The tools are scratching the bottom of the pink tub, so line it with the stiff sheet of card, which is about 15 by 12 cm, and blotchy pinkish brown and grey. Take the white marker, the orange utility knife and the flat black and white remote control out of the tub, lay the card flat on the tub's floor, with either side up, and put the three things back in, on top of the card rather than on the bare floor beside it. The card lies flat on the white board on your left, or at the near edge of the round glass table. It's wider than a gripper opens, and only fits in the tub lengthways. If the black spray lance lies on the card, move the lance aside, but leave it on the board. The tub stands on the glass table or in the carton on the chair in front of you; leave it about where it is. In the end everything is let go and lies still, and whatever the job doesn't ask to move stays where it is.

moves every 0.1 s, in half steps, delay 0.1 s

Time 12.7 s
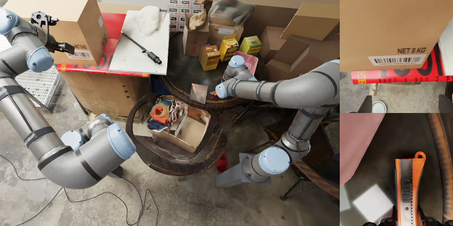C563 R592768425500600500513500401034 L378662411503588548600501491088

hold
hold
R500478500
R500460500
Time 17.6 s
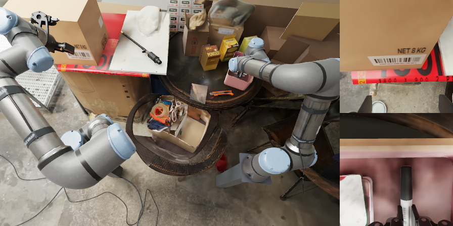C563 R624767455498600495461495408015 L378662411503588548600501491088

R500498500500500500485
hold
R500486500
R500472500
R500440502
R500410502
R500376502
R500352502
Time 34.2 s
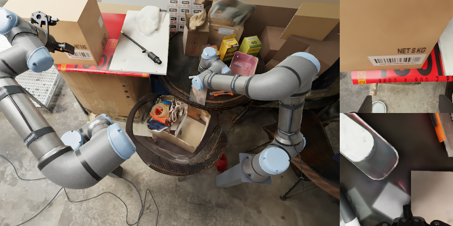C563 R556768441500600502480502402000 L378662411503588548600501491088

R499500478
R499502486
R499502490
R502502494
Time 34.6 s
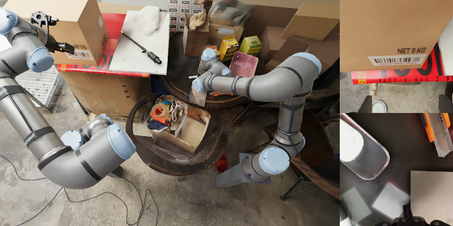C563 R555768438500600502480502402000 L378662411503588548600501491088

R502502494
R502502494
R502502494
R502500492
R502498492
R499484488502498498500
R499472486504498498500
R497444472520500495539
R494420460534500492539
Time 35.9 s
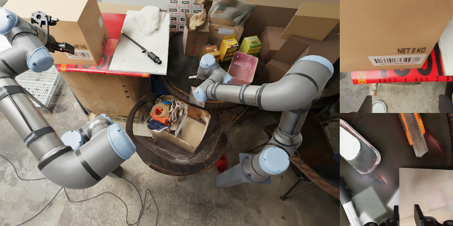C563 R553758431506598521481522404032 L378662411503588548600501491088

R481464399583504484500
R481474395585504484500
R479478393585502482500
R478480391585502482500
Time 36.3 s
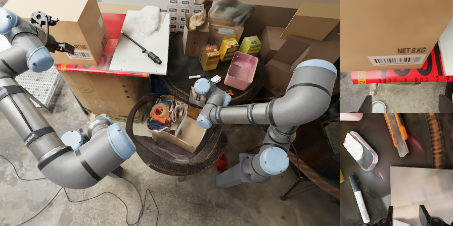C563 R551753419514584552482554417039 L378662411503588548600501491088

R479488395585502484500
R479494401583500484500
R482518415581500484500
R482538427577500484500
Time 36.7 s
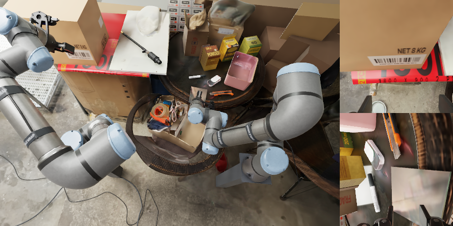C563 R549753406521561577486580441039 L378662411503588548600501491088

R485548443567498487500
R486552455557498487500
R491540470540496492500
R491526482526498495500
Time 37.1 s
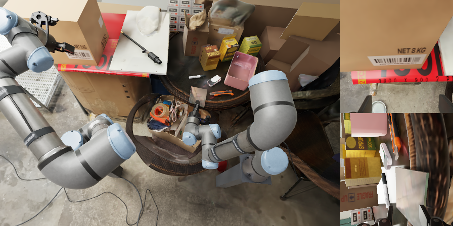C563 R547758398525535590491594466039 L378662411503588548600501491088

R496514490514498497500
R498506494506498498500
hold
hold
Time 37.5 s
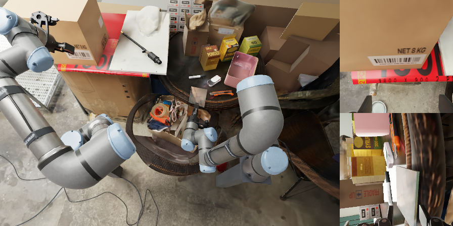C563 R546760397524527593493596474039 L378662411503588548600501491088

hold
hold
hold
hold
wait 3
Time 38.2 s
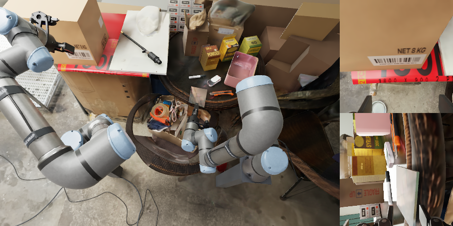C563 R546760396524527593494596474039 L378662411503588548600501491088

hold
R502504508504502502500
R505508514506502500500
R507514524510500499500
R510520532512500497500
R510518536512500497500
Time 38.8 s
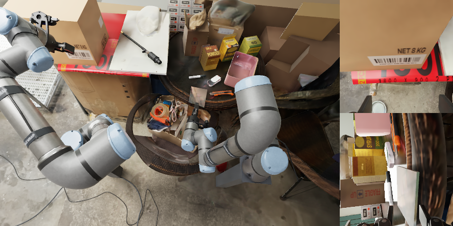C563 R547761398524525594493597476039 L378662411503588548600501491088

R510516540510500497500
R510512540508500498500
R510508540
R510504536
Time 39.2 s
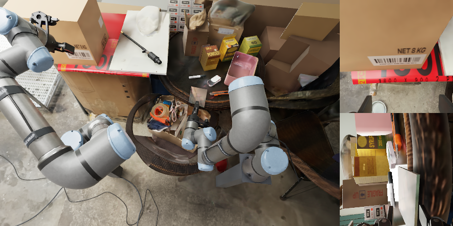C563 R548763402524521595494598480039 L378662411503588548600501491088

R510502534
R507500526
R507498518
R504494510500500500484
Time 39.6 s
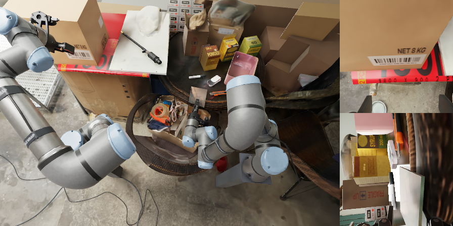C563 R549763406524520595494598481039 L378662411503588548600501491088

R502492504500500500484
R502490500500500500476
R500488498500500500476
R500490496500500500485
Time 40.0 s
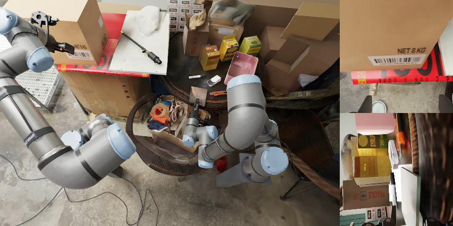C563 R549762407524520595494598481027 L378662411503588548600501491088

R500494496500500500493
R500498498500500500481
R500500498500500500484
R500500498500500500484
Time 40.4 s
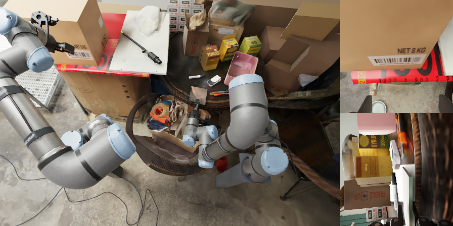C563 R549761407524520595494598481015 L378662411503588548600501491088

R500500498500500500484
R500500500500500500492
R500500500500500500495
R500500500500500500495
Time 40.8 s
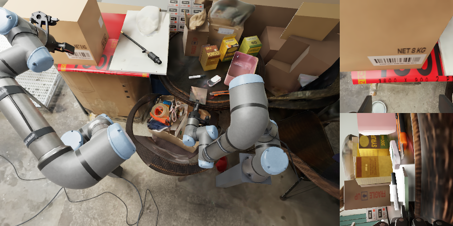C563 R549761406524520595494598481005 L378662411503588548600501491088

R500500500500500500495
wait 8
R500488502
R502476502
R510448509494502500495
R521424515490504503495
R539394528482506505495
R556372539474508507495
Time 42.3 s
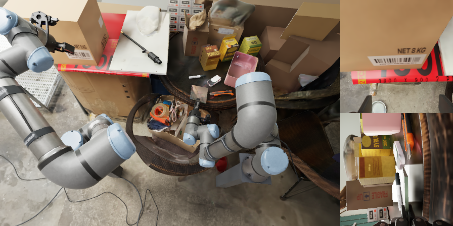C563 R550756407525522594494598479005 L378662411503588548600501491088

R577358554468510508495
R594350567464512510495
R610352579464512510495
R623356588464512510495
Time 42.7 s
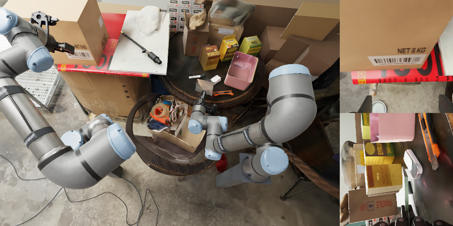C563 R558740413528534590490594468005 L378662411503588548600501491088

R635366597466510510495
R643374605468510510495
R652390611470508509495
R658402614472508509495
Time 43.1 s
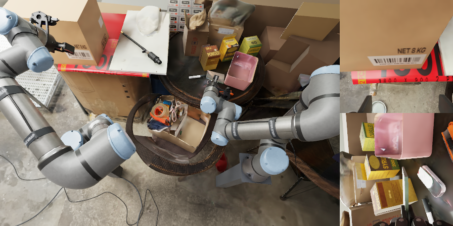C563 R573724424531548582484588455005 L378662411503588548600501491088

R664422620474508507495
R668436624474508507495
R673452625476508507495
R673464627476508507495
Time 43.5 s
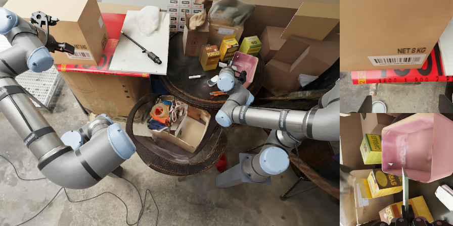C563 R592714438532558575480581446005 L378662411503588548600501491088

R666480622478508507495
R658494616480506505495
R641510603482506505495
R627522592486504505495
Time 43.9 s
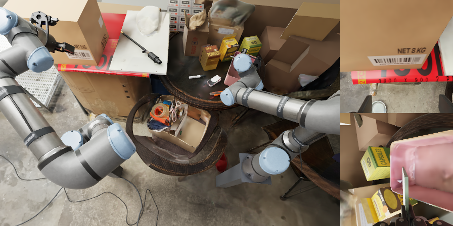C563 R612711453533566568476575439005 L378662411503588548600501491088

R604526573488504503495
R583528560492504502495
R558522541494502502495
R535516526
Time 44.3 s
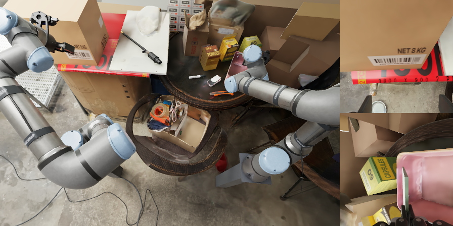C563 R625714462533570564474572435005 L378662411503588548600501491088

R521510515
R510504507
R506502504
R504500504
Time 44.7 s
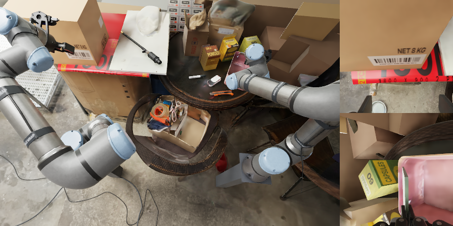C563 R628715465532571563473571435005 L378662411503588548600501491088

hold
hold
hold
hold
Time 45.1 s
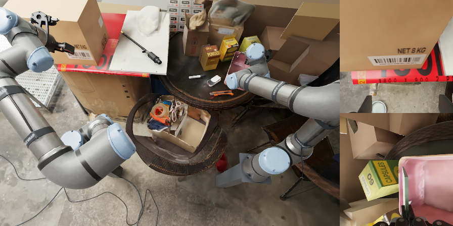C563 R628715465532571563473571435005 L378662411503588548600501491088

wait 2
R500522498
R500542498
R500574498
R500598498
R500614498
R500620498
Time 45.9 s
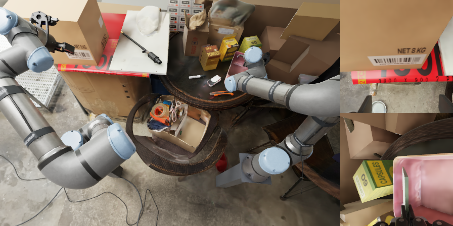C563 R628723465532571563473571435005 L378662411503588548600501491088

R500612496
R500600496
R500582496
R500568498
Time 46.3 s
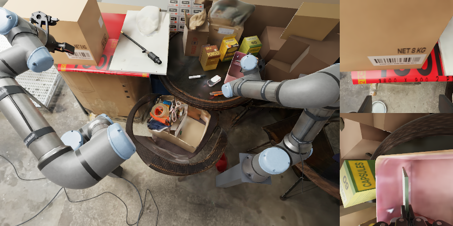C563 R628736465532571563473571435005 L378662411503588548600501491088

R500550498
R500538498
R500526498500500500514
R500516498500500500507
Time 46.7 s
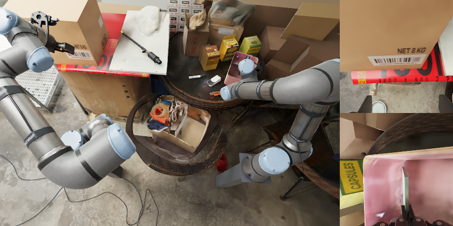C563 R628743465532571563473571435005 L378662411503588548600501491088

R498518496490500503511
R498522494482500507511
R495534488467500514513
R493542484455500518507
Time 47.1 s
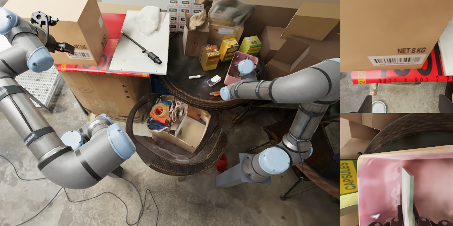C563 R628745465532573561472568432014 L378662411503588548600501491088

R493548480447500523515
R491552476443500525513
R491556474443502525515
R491556474443502525512
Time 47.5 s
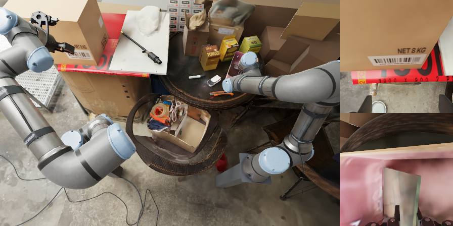C563 R627751463525586545467551420024 L378662411503588548600501491088

R493560474445502523508
R493560474447500521505
R491556470447500523500
R486550465447500523500
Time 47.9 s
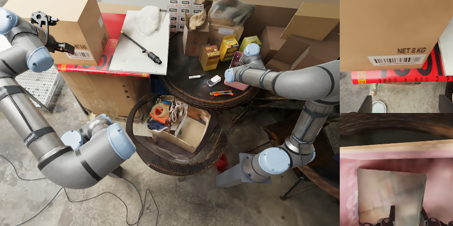C563 R626758460516596523463528411034 L378662411503588548600501491088

R486542463449500523500
R484536459451500520500
R488524469463500514500
R493514478476500509500
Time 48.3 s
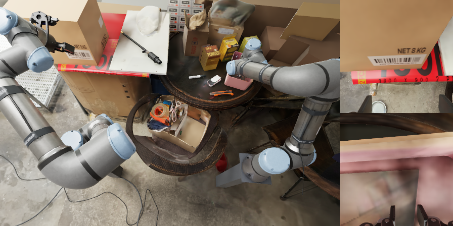C563 R625763456507600503462505408034 L378662411503588548600501491088

R495508488486500505500
R498504492492500502500
R500502496
hold
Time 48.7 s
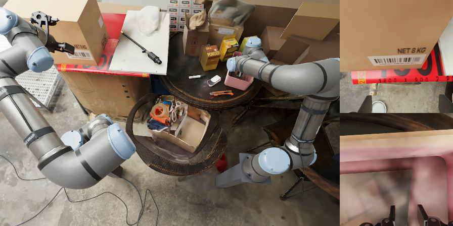C563 R624764454504600495461497408034 L378662411503588548600501491088

hold
hold
hold
hold
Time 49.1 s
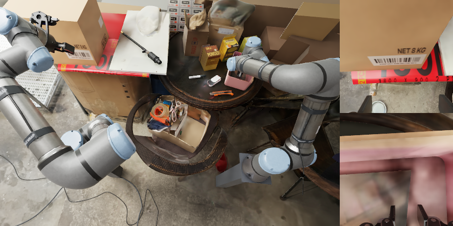C563 R624765454504600494461496408034 L378662411503588548600501491088

R500482500
R500466500
R500428500
R498394502
R492360500502492502500
R486338501502486502500
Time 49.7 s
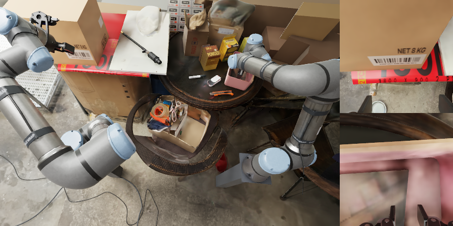C563 R624758454504600494462496408034 L378662411503588548600501491088

R462338498502464502535
R438344495502444504535
R402378493504424504535
R375410490504410506535
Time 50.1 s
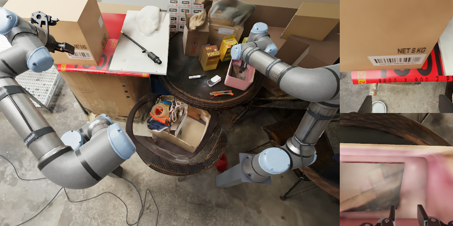C563 R620740454504600495473496404038 L378662411503588548600501491088

R353444489504402506525
R339466488504398508510
R337498488502398506500
R339520488502398506500
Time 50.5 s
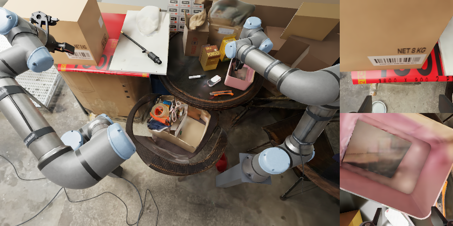C563 R604732453503600497512497401069 L378662411503588548600501491088

R363562491502410506500
R385600492502422506500
R419612492502444504500
R448612495502462502500
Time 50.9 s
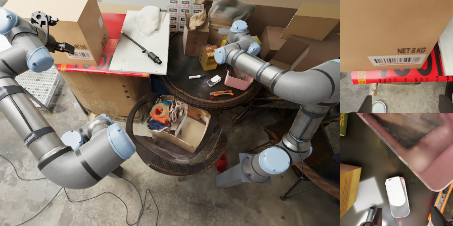C563 R588737452501600499548499412069 L378662411503588548600501491088

R470582496502478502500
R482554497500488500500
R490530497500494500500
R494516498
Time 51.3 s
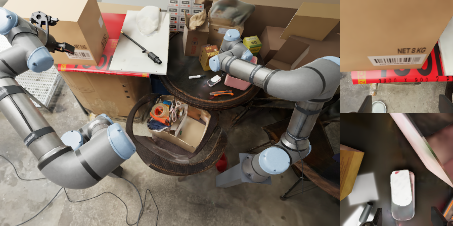C563 R583748451500600500559500419069 L378662411503588548600501491088

R496508498
R496504498
hold
hold
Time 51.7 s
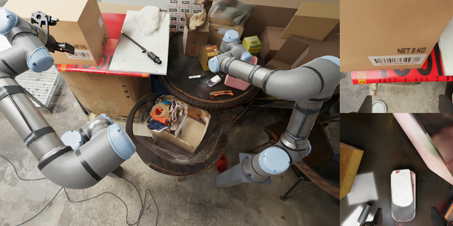C563 R582749451500600500559500419069 L378662411503588548600501491088

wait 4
R502524502
R502550502
R502574502
R504588500
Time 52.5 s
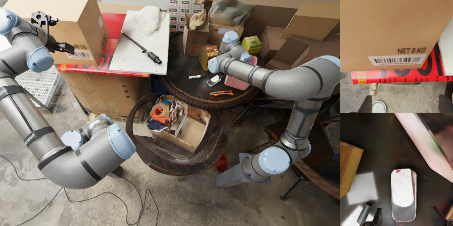C563 R582752451500600500559500420069 L378662411503588548600501491088

R504588500
R504582500
R504568500
R502556500
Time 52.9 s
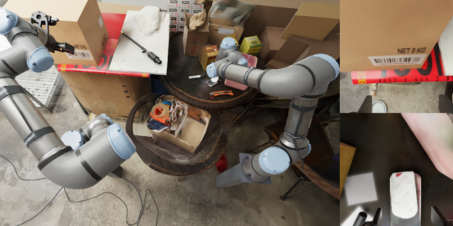C563 R582762451500600500559500420069 L378662411503588548600501491088

R502540500
R502530502
R502520502
R502512502
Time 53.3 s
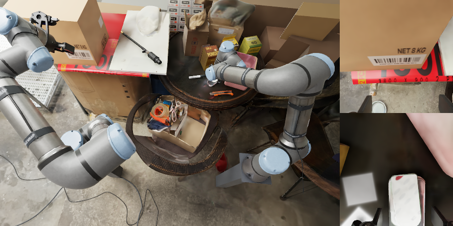C563 R582767451500600500559500420069 L378662411503588548600501491088

R502506500500500500460
R502502500500500500460
R504500500500500500460
hold
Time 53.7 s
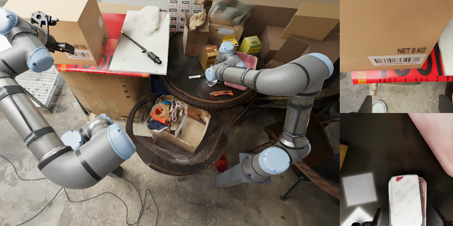C563 R582768451500600500559500420064 L378662411503588548600501491088

R502500500500500500460
R502500500500500500460
R500500500500500500460
R500500500500500500460
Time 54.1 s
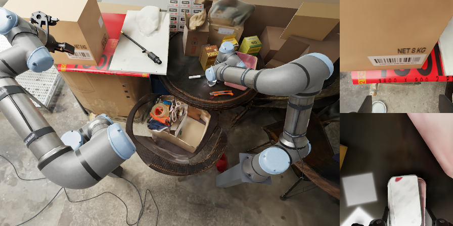C563 R582768451500600500559500420049 L378662411503588548600501491088

R500486500
R500474500
R500442500
R498410502
R498376502
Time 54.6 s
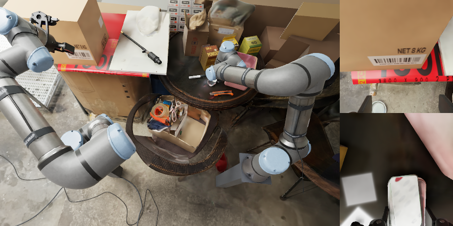C563 R583766451500600500559499420049 L378662411503588548600501491088

R498352502
R508336506502494504490
R517324511504488506490
R547336526509474514490
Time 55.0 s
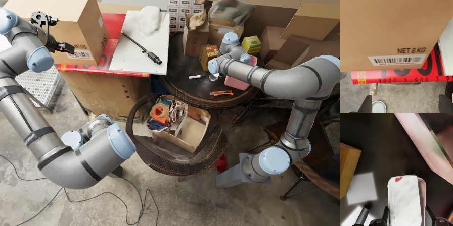C563 R583750451500600500560500420049 L378662411503588548600501491088

R572350538513462517490
R609388557517452523490
R638422571521444527490
R658456582523440529490
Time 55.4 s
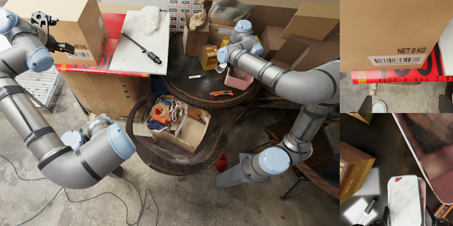C563 R591733455493600503570507429049 L378662411503588548600501491088

R671480590524436531490
R660520584523440529490
R648552577521442527490
R615592560517454521490
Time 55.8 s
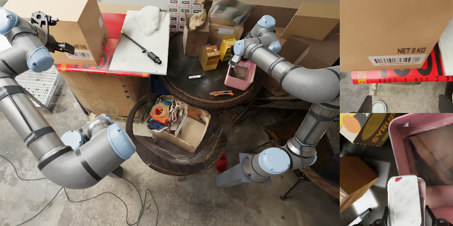C563 R610731465479597509584522450049 L378662411503588548600501491088

R586622544515464515490
R554636529510478509490
R531642516506486506490
R514630507502492504490
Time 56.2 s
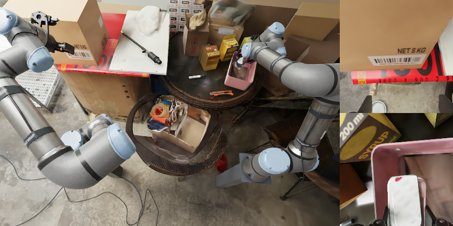C563 R622743471471595511589531466049 L378662411503588548600501491088

R506616504
R502592500
R500574500
R498554500
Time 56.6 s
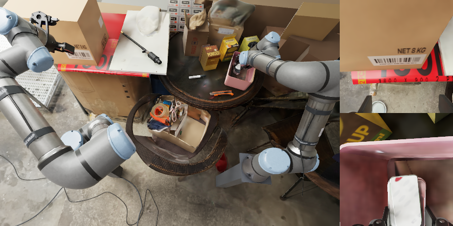C563 R623758472469595511589532468049 L378662411503588548600501491088

R498538500
R498524500
R498514500
R498506500500500500514
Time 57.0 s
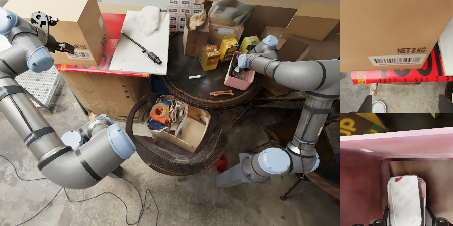C563 R623763472469595511589533468049 L378662411503588548600501491088

R498502500500500500509
R498500500500500500509
R498498500500500500509
R498498500500500500509
